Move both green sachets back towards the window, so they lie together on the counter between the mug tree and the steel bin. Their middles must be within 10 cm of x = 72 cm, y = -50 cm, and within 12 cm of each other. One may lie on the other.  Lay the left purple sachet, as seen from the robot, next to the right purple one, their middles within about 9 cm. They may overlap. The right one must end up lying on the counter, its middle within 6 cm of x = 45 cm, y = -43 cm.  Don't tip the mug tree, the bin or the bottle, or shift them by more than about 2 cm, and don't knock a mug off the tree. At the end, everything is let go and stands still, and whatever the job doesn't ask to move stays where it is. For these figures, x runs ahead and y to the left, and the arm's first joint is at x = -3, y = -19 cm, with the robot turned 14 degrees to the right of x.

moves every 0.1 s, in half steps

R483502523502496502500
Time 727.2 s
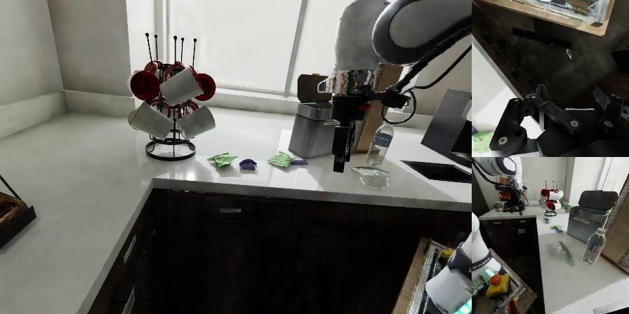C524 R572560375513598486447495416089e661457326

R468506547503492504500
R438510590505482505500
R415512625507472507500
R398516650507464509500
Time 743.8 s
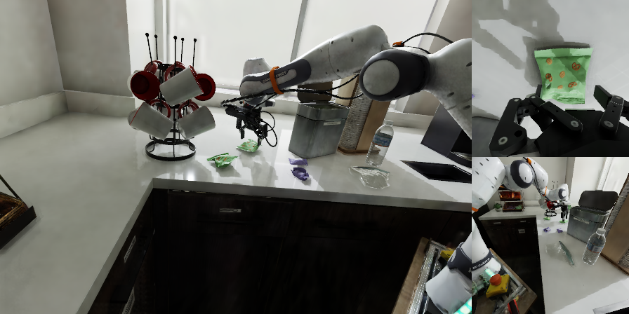C524 R526592492510598515421498561089e595501391

R515380419507450493500
R524412412507456489500
R536440368510440488500
R535464335514422488500
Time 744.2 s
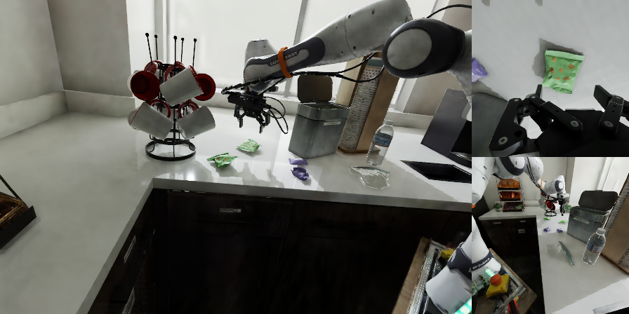C524 R524578484507597522409497540089e599487383

R534476309519404489500
R515480292519394491500
R506488283519390491500
R479496297520392495500
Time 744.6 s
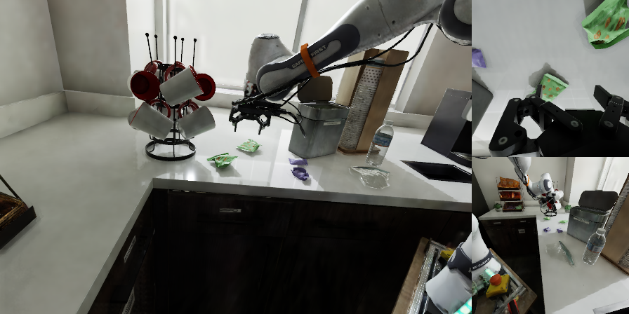C524 R518574464497595532400498497089e607472371

R451490321520394499500
R438512361518408501500
R431534399516422502500
R456552448512448500500
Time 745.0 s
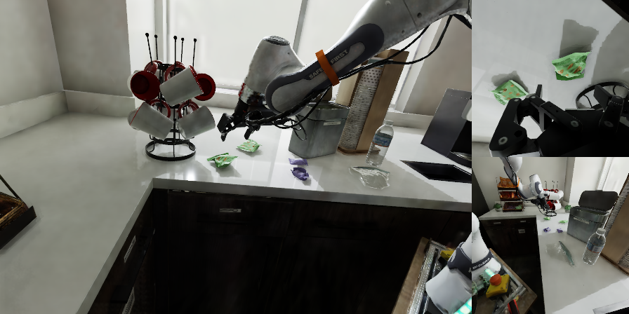C524 R505575440478591534414498448089e611467364

R475562483508470499500
R491562505506484499500
R494556513506490499500
R498536512506494499500
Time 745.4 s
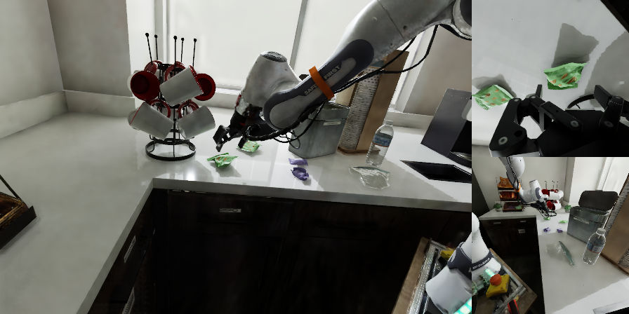C524 R502583439475591533419498442089e607470366

R499520510504494497500
R501506506504496497500
R501500504504496499500
R503500504
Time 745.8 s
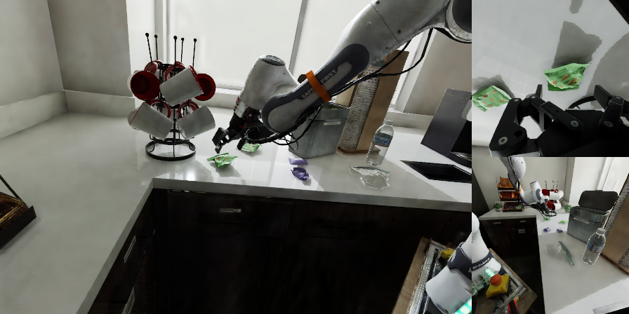C524 R501585440474591533419498441089e606471367

R504502501
R504502501
R504502501
R504502499
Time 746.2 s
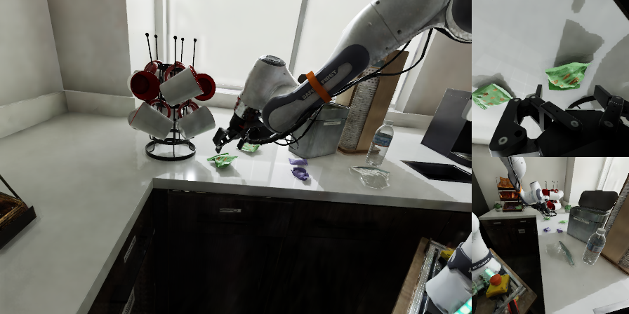C524 R502584441474591534420500440089e606471367

R504502497
R503502495
R503502494
R503500494
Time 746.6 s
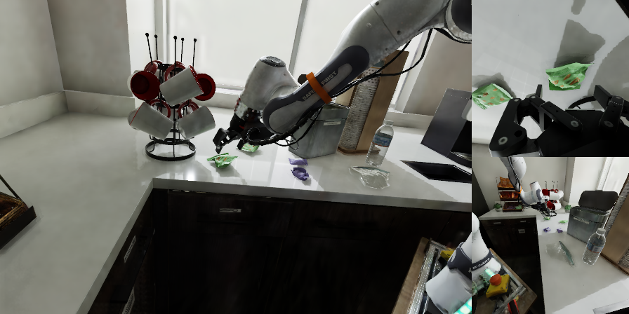C524 R502585441474590534420500440089e606471367

R503500495
R502498498
R502496498
R502496500
R502496498
R487508510500504500500
R473520520500508500500
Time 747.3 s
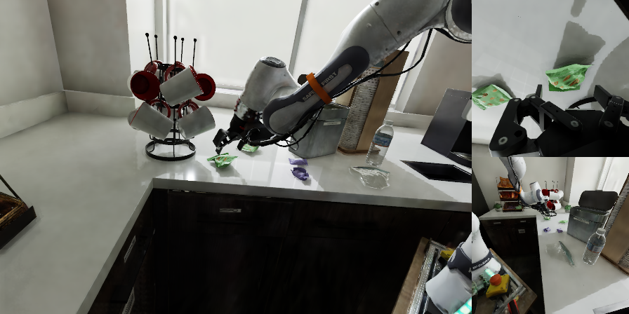C524 R502585441474590534420500440089e605472367

R465538527500508500500
R460556534500508500500
R462564534
R464564533
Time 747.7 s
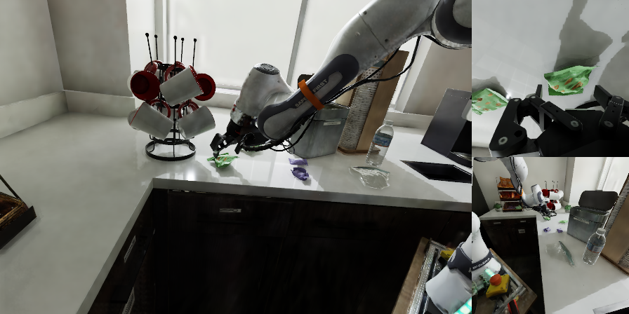C524 R500590443475591534419500441089e602475369

R466558533
R466552531
R469536527
R473524520
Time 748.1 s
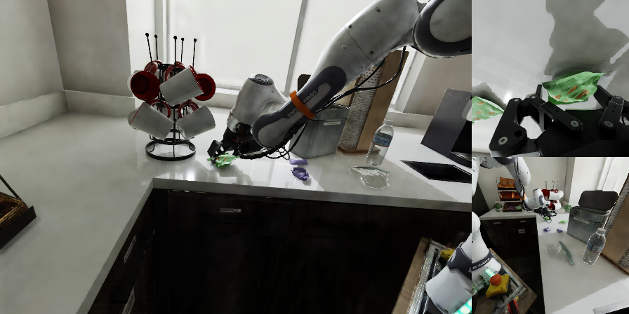C524 R498598446476591534419500441089e598480372

R478514515500504502460
R480510513500504502460
R484508512500504502460
R484508512500504502460
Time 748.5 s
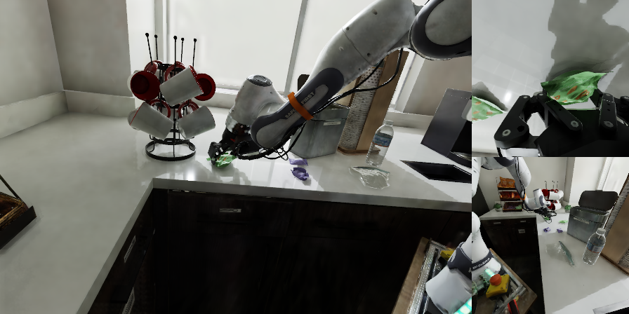C524 R497598446475591534419500441072e597480372

R492492501500504500460
R499474494500504502460
R509446481500504502460
R522420469
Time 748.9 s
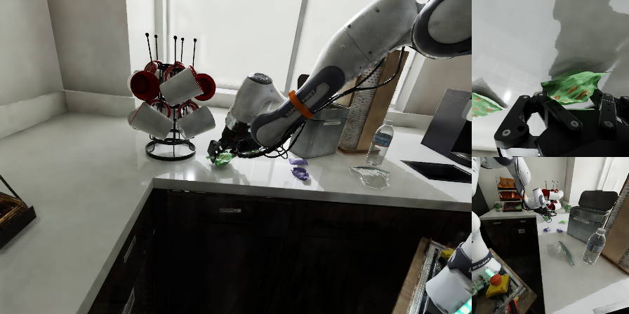C524 R496595446474590535419500441072e598479371

R531416461
R539422460497504496490
R536450467497506496490
R527474474495506497490
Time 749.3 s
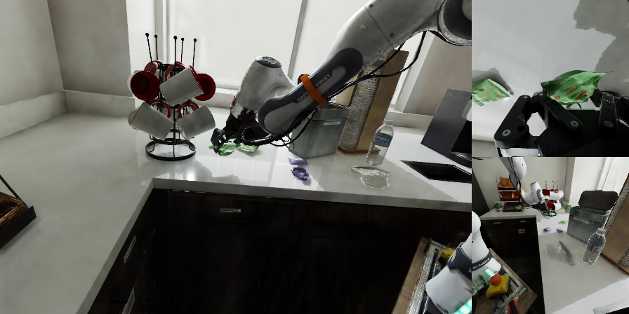C524 R499584443474590536419500441072e604473367

R520494481495504497490
R514504486495504497490
R509504491495504497490
R507502491496504499490
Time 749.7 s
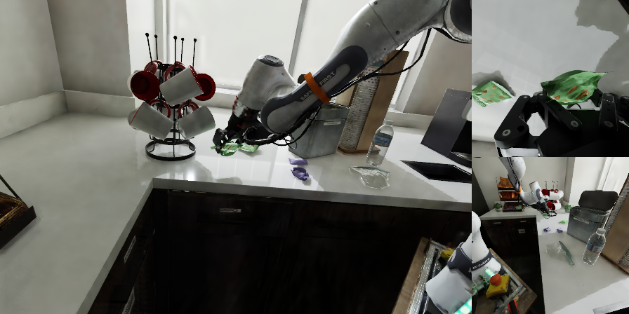C524 R500584441475590535419500441071e605472366

R505498493
R503496495
R504496497
hold
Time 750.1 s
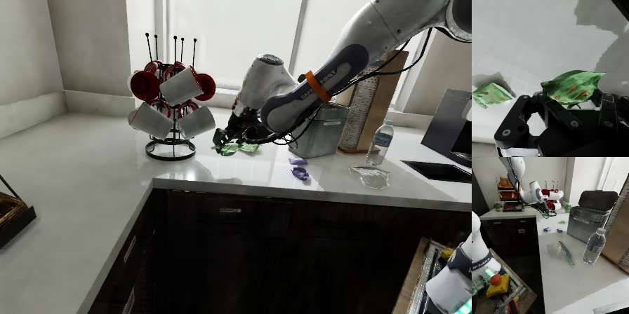C524 R501584441475590535419500442071e605471366

hold
hold
hold
hold
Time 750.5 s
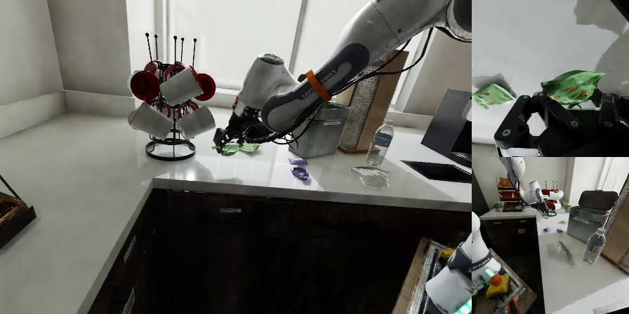C524 R501584440475591534418500442071e606471366

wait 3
R516500524502496500490
R533500548502494500490
R561500590502484500490
R582500622502476500490
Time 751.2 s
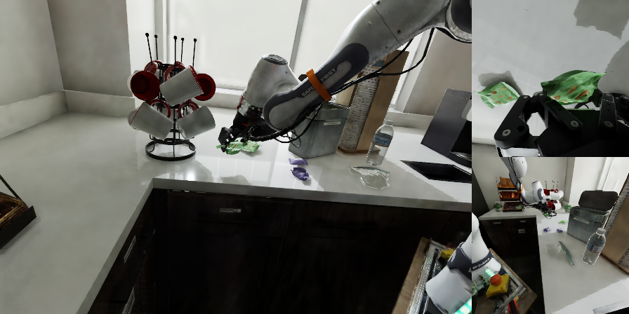C524 R505584445476591534419500441071e607471368

R584498650502470502490
R575498663502466502490
R538500672503462504490
R501504680503460504490
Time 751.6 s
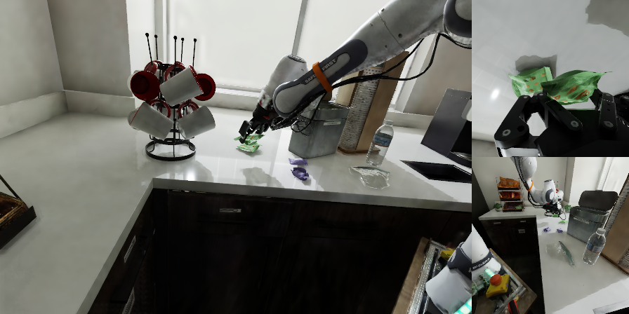C524 R521582470471591530429501429071e615473379

R446512679501460504490
R406518679500462502490
R379534671501466504490
R371548660501470504490
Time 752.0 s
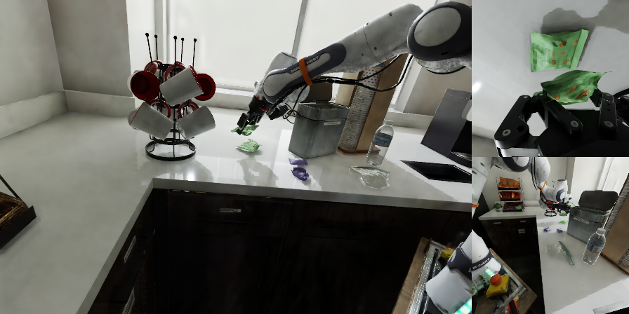C524 R514582490468592523443500418071e613487393

R397550628501478506490
R420556606505486507490
R443556585507492507490
R465566553505494503490
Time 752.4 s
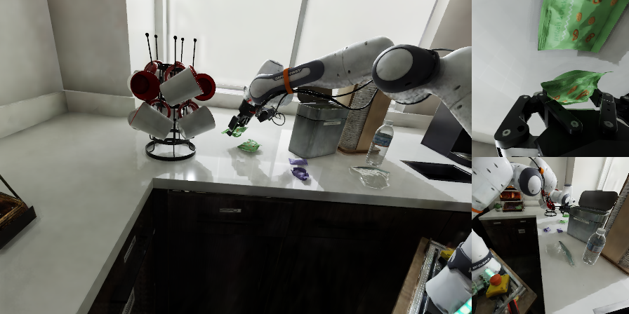C524 R505589502464591520449499414071e606505402

R474574534
R479560523
R482540519
R486524518504498499518
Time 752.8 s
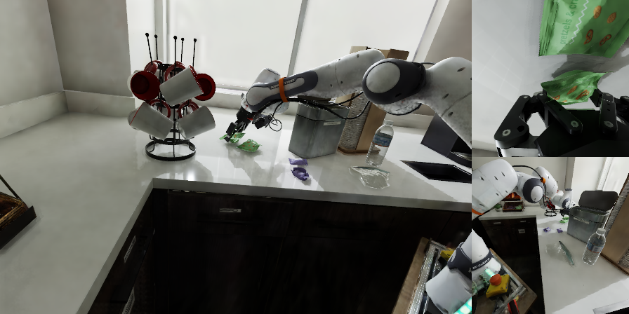C524 R503596504463591519449498414071e605512404

R488516516506498499518
R490514516506498499518
R492516513504498499512
R494486513
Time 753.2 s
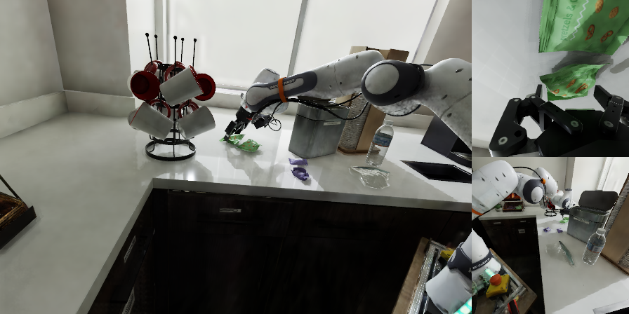C524 R503596504463591520449498414089e604513404

R496456513
R516410498504508497500
R538374481502516498500
R578390449499530496500
